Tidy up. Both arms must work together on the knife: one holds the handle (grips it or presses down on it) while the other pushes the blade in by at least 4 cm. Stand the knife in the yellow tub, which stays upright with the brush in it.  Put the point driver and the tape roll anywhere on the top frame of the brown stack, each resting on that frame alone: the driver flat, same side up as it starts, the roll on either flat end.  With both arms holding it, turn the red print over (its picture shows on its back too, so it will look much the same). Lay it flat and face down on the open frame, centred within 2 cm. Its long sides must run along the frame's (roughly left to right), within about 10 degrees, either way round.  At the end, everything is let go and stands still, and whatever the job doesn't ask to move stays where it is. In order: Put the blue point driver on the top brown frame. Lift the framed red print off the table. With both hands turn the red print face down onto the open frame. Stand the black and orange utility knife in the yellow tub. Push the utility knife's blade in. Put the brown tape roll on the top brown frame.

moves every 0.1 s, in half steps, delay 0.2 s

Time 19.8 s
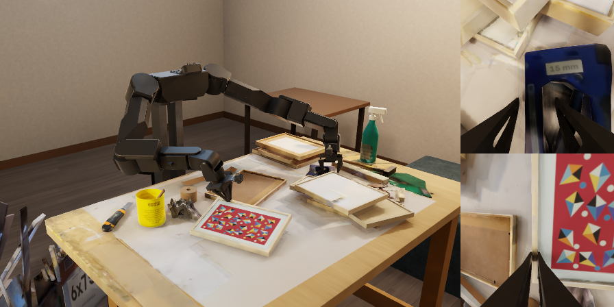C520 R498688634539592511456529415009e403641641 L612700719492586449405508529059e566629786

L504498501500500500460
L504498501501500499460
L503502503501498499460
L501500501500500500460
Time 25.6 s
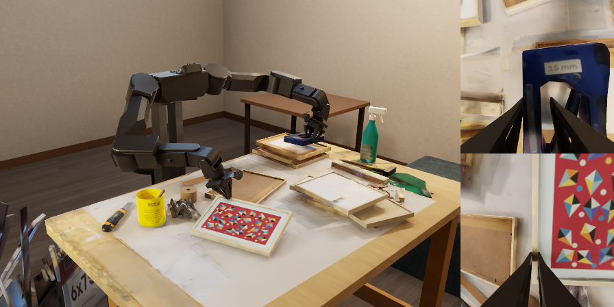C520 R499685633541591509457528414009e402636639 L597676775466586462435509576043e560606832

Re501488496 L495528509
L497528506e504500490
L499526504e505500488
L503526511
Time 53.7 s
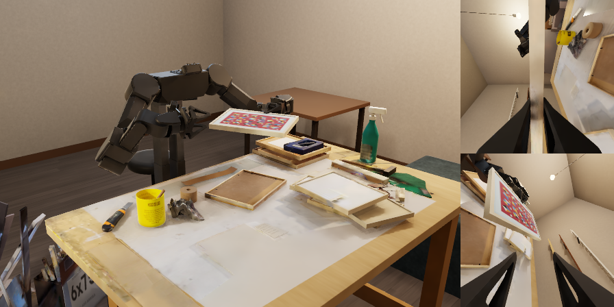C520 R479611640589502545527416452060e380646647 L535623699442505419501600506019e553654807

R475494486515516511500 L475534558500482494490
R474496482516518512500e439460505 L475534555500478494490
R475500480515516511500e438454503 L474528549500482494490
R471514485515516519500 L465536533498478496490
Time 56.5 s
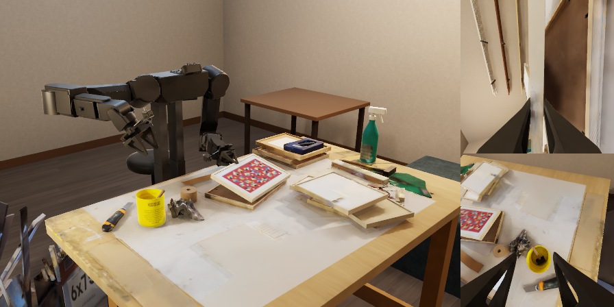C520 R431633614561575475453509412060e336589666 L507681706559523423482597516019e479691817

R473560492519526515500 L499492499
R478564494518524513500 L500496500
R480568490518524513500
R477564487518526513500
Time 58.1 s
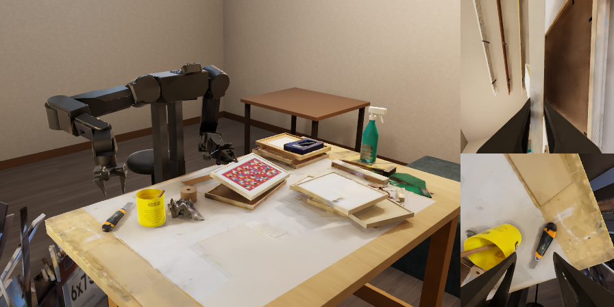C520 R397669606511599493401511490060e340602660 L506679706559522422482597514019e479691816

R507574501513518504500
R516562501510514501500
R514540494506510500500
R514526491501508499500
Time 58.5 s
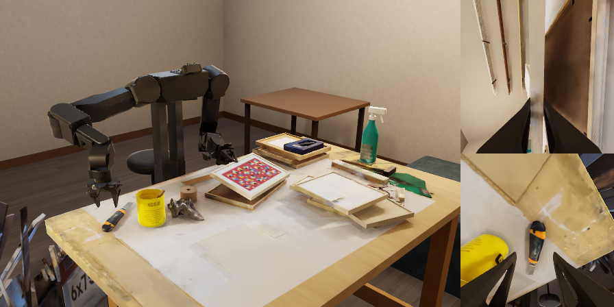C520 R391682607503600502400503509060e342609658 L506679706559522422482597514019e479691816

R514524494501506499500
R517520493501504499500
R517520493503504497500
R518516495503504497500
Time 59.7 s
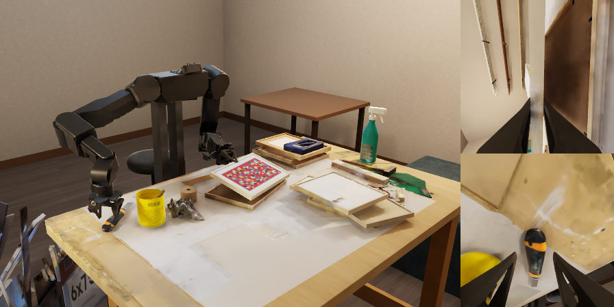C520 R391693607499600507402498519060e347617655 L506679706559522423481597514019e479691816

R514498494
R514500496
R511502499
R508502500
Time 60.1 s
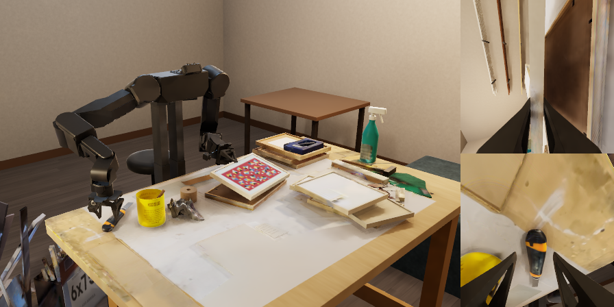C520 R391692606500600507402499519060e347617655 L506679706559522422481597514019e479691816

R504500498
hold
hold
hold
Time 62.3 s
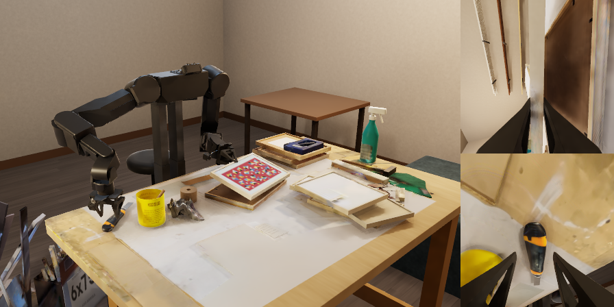C520 R391693610501600506403500523060e345616656 L506679706559522422482597514019e480691816

hold
L491502498
L486504495500498500490
L483506495
L483512495
L481514494
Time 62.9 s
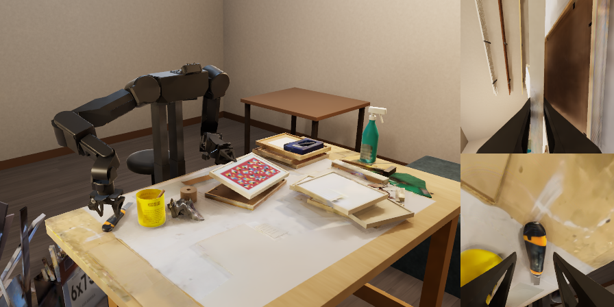C520 R391693610501600506403500523060e345616656 L505678706559521422482598513019e480691816

L480516495504498501490
L483516498
L487514499
L492514500
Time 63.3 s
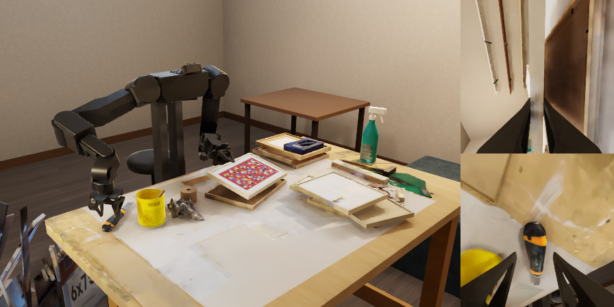C520 R391693610501600506403500523060e345616656 L503679705560521422483598513019e479692815

L494512500
L494512500
L494512500
L494510500
L494508500
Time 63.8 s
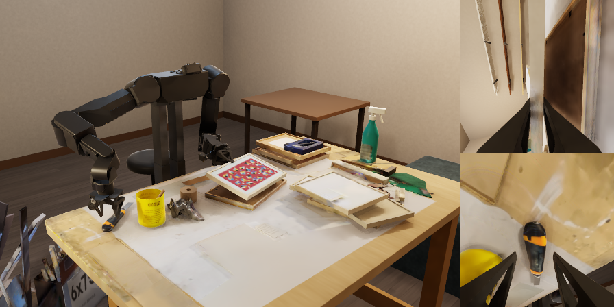C520 R391693610501600506403500523060e345616656 L502679704560521422483598513019e478692815

L499506501
hold
hold
hold
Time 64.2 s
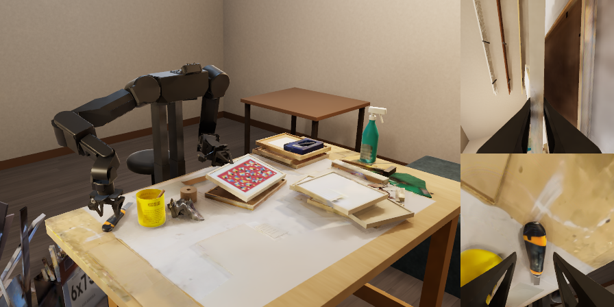C520 R391693610501600506403500523060e345616656 L501680705560522423482597514019e477692815

hold
R499512499 L500504500
R499526499 L500508500
R497536500 L500514500
R500542500504500498500 L501518501
R506544503 L501520501
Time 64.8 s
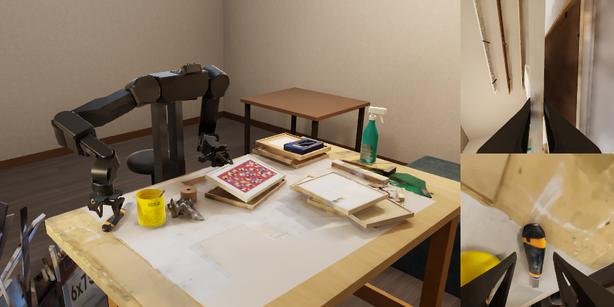C520 R391694610501600505403499522060e345616656 L501681705560522423482597514019e477692815

R504542504 L503520503
R502536504 L503518503
R502532504 L503516503
R502524504 L504510501504500501515
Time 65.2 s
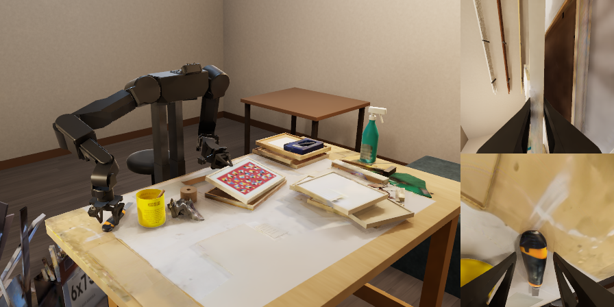C520 R390699609502600506402500522060e346619656 L501683704560521423481597512019e476692816

R502520504 L504504501506500503515
R503516506 L506500500509502508524
R504514504 L510492498509500514513
R504514504 L514490496507498517507
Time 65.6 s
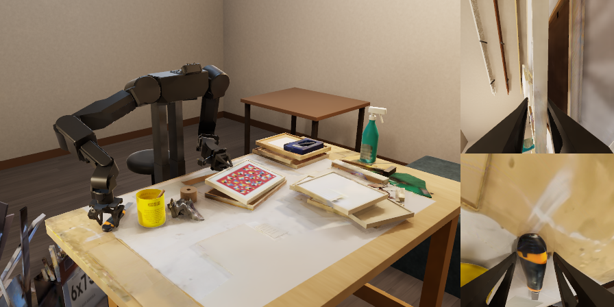C520 R390701609502600506403500522060e346620656 L500685704559525424480597517033e476692815

R504516504 L513496498507498519500
R503512503 L511506499509498517500
R500506503 L511504499508498515500
R499506501 L510506498508498515500e507506477
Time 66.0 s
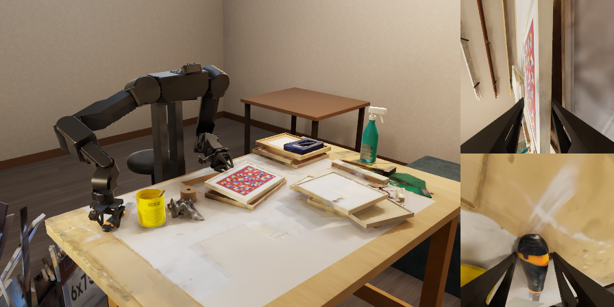C520 R391702609502600507403500523060e347621656 L500687704555539426469592525043e473692811

R500506503 L510504498508498515500e511506475
R500506503 L510504498509500511500
R500506503 L510502501506498511500
R500506503 L506502500503498508500
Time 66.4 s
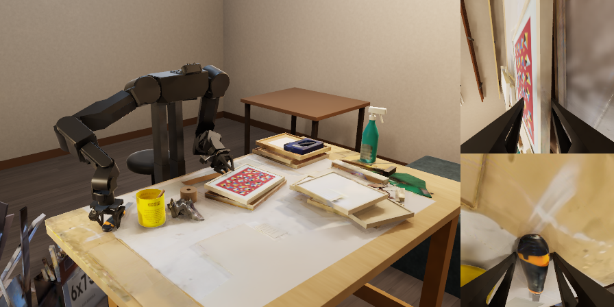C520 R391702609502600507403500523060e347621656 L500690704550550429460586532043e473693808

R499506501 L504502501502498504500
R500506503500500500460 L501506501e522500506
R500506503500500500460 L500508503e526500513
R503504503500498500460 L500512506
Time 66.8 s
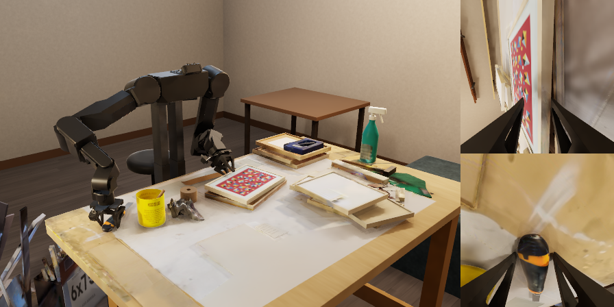C520 R391702609502600507403500523054e347621656 L501691704549555432454582533043e471693805

R504504504500498500460 L493514507
R504504504500498500460 L488512508
R504504504500498500460 L485512511
R502504504 L489510512e518498516
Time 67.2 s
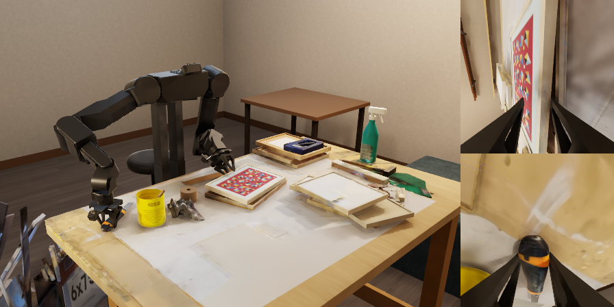C520 R390702609501600506403500523044e347621656 L501690704549554432454583532043e473693806

R502504504 L495508509e521498513
R502504504 L497508506
R502504504 L499508504
R502504504 L497506503
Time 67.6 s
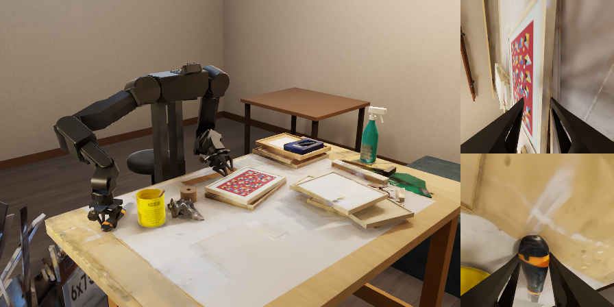C520 R390702609501600506403500523044e347621656 L499691706549555432453582533043e474693808

R502504504 L497508503
R502504504 L500506503
R502504504 L501504501
R502504504
R502504504
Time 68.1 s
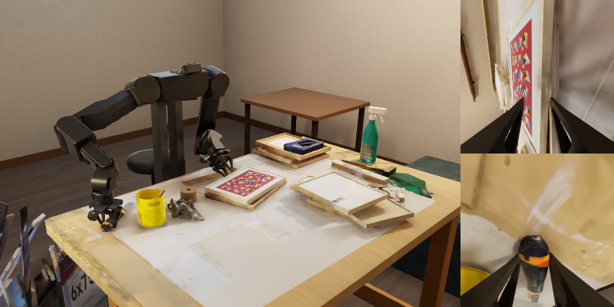C520 R390702609501600506403500523044e347621656 L499691706549555432454582534043e474693808

R502504504
R502504504
R502482504 L488494516
R502458504 L478484534
R503420500 L471444538
R497386489 L474416535
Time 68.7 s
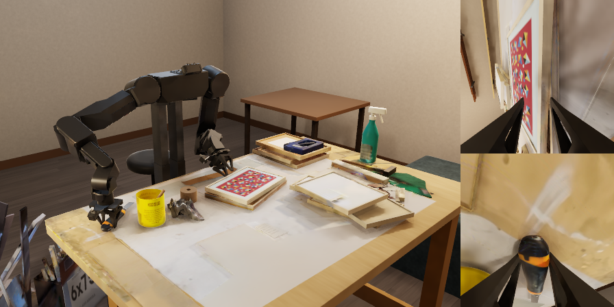C520 R390702609501600506403499524044e347621656 L499691706549555432454582534043e475693808

R509370478489498498490 L500402521488512508460e506506470
R522374482487496494490 L525414520485522511460e537506474
R539400489484492491490 L575450533493514496471
R546416488478494491490 L565476526493514502491
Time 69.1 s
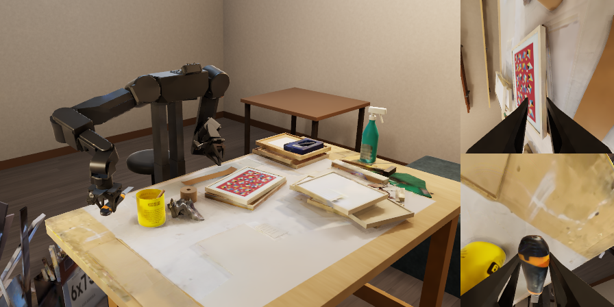C520 R391685611502600509403500524044e344612657 L491679713536559427453579540019e472693808

R553422489478494488490 L554496524497516503500e583488542
R565428488475492486490 L558500522499516501500e606478555
R572438489474492484490 L561512525503518500500
R582446493475490483490 L555514520503516506500
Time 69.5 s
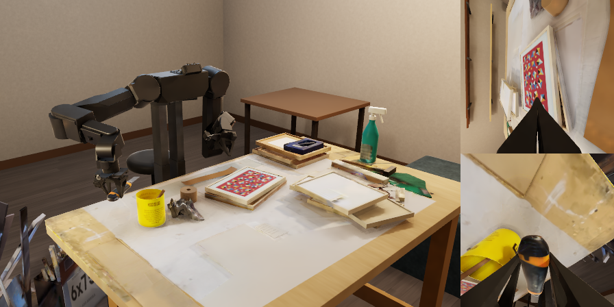C520 R399672611506600499403506522044e343609657 L500673717521555419458580543000e486692811

R559462497482492487490 L537510512503506503500e573466544
R558460496482492487490 L539508511503508503500e586456551
R562454494478494486490 L528516514505524507500
R585448496474490482490 L548514516503520506500
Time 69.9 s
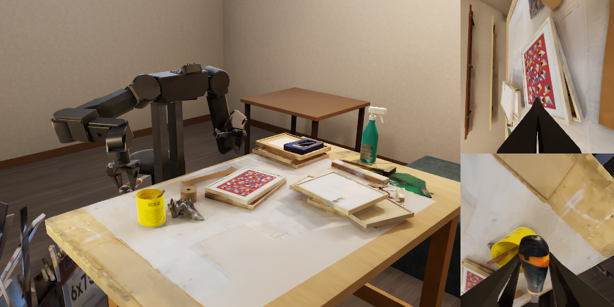C520 R410666610513598487403515517044e346613655 L508673721511554417461579546000e504686822

R559458500482492487490 L542512511503508503500
R555456499482492487490 L542510511506506503500e548460527
R561450493477494484490 L534502507502516510500e558452525
R578444497475492480490 L546508515506520508500
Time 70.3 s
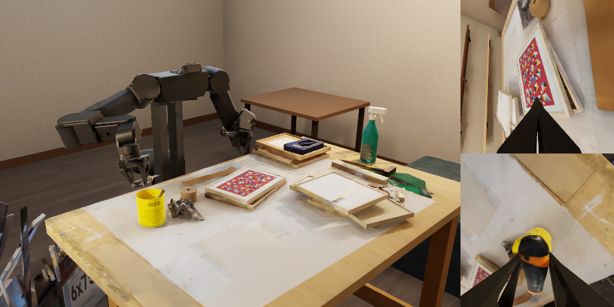C520 R420662610521595477404524511044e349618653 L512674723496555417465577553000e518676830

R578444503472490480490 L549510512509516511500
R575440500469490480490 L544504508509518514500
R564444504476492481490 L540500504506514511500
R564442507475490480490 L540502504512512514500
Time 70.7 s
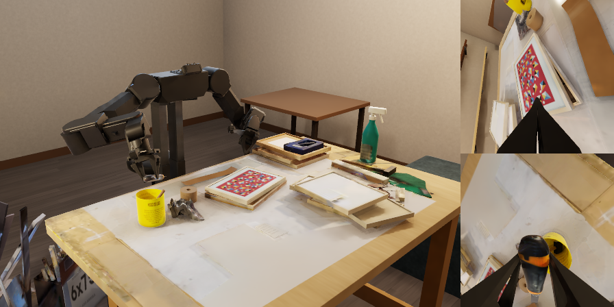C520 R431657609529590466405532505044e354622651 L516674725479556420468574559000e528668834

R565436505468490479490 L526500501517518520500e561450483
R551446509476492481490 L529498494511510512500e555450487
R552446514476490481490 L531502498518510513500
R554436508468490476490 L511500497521516524500
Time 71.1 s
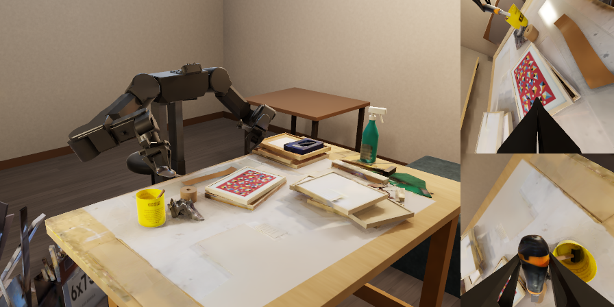C520 R444650610541578453410543493044e360629649 L522671726461557427469566568000e539659830

R561434519466486475490 L517486475521512524500
R557444527469486475490 L511486475524510527500e564442444
R549446526469488478490 L508492473525510526500e566426444
R547446526469490478490 L512496489532512524500
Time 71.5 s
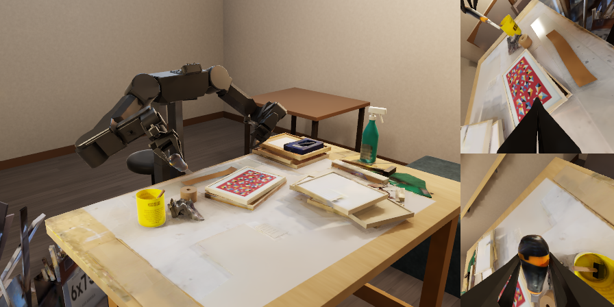C520 R455640612554561442418552477044e365636649 L522667725443558441469551580000e549651823

R539452522475490480490 L514498478532508521500
R529462518482492484490 L503494467531506525500e544438430
R510474507488498492490 L492500452530502524500e540438420
R502480504494498495490 L484504443530498524500
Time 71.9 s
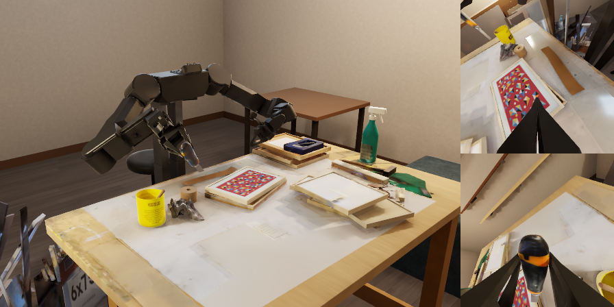C520 R464633616565543437427556462044e370643650 L521663722428555459470528591000e560638812

R499482501496500496490e503508503 L471512436524494521500
R497484500 L467518430515488516500
R500484503 L461516435514488515500
R499486501 L475510462508494510500
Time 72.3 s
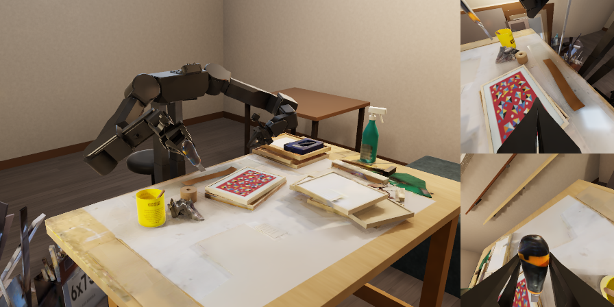C520 R465632616566540436428557460044e370645651 L517662711420549465464507593000e566629797

R499488501 L475512459502492504500
R499492501 L473518443503482503500
R499494501 L453520439503482506500
R500496500 L451514464500494508500
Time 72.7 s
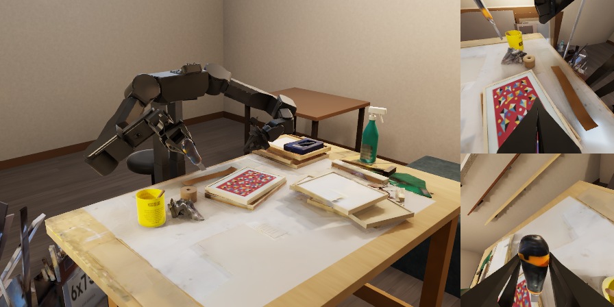C520 R465630617567539436429557460044e371645651 L514663700421546458454502589000e566630790

R500496497 L449518473500494506500
L455522451500482503500
L439522445497482503500
L444510466497494503500
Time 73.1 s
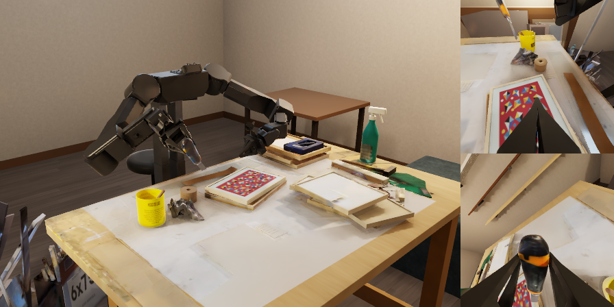C520 R465630617567538436429557459044e371645651 L509665690427544448442500581000e564635785

L449508470496492502500
L461514451493478499500
L442518448494480500500
L428514449494484503500
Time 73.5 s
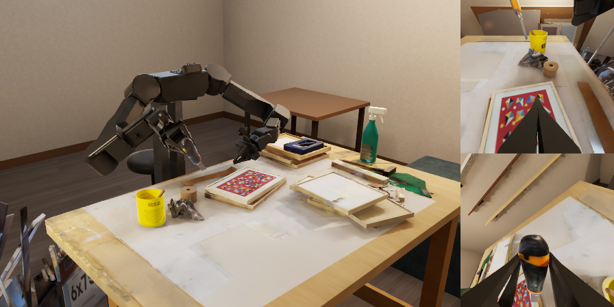C520 R465630617567538436429557459044e371645651 L503669680435544438431501573000e561641780

L438508444493482502500
L442512445493480502500
L442512445493480502500
L440512444494480503500
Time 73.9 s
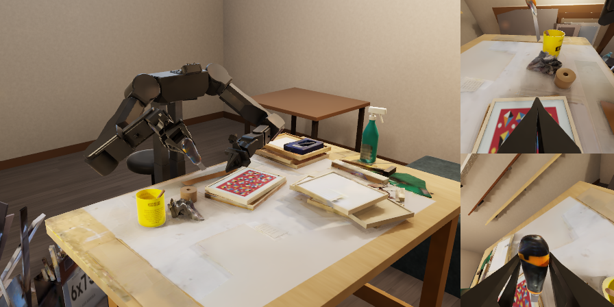C520 R465630617567538436429557459044e371645651 L494673668448543426420505560000e554651773

L440514444494480500500e431562451
L445518445497480500500e428558451
L455518449497480506500
L471516455499482501500
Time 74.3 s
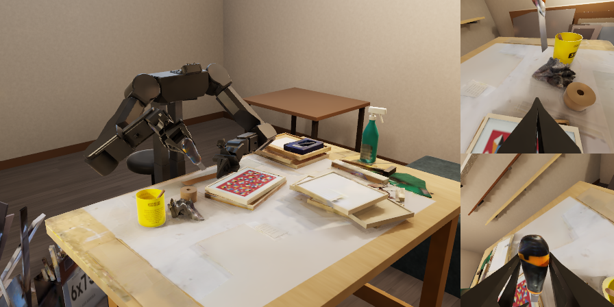C520 R465630617567538436429557459044e371645651 L485675657461541417412509546000e544661764

Re504510504 L477518463500484500500
Re504510504 L477518474500490500500
R503502503 L478510483
R500504503 L484504485
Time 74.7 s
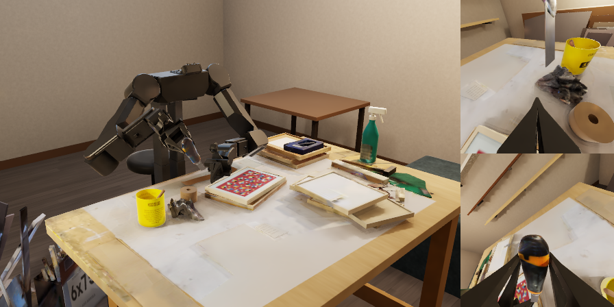C520 R464629617567538436428557459044e371646651 L480676649471538412406509534000e535666757

R500506503 L488498484
R499504501 L488496484
L491492483
L493490483500498500500
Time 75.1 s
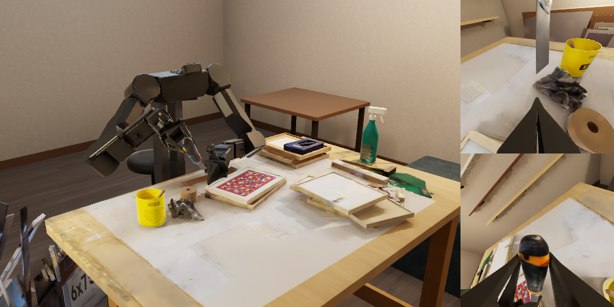C520 R465629617567537436429557459044e372646651 L478676647472539412406508534000e532667754

L492490482
L491492486
L495496490
L498500493
